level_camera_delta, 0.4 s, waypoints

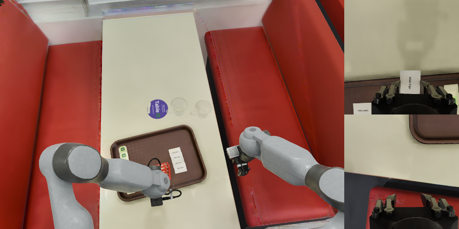R 268 1214 417, 0 100 0, -27 0 96, 52. L -87 1235 321, -3 99 12, -98 -1 -17, 42. Camera 1308, -1 87 50, 100 1 0

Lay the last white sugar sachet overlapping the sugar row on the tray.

R500500500500500500501 L539501533504550499458
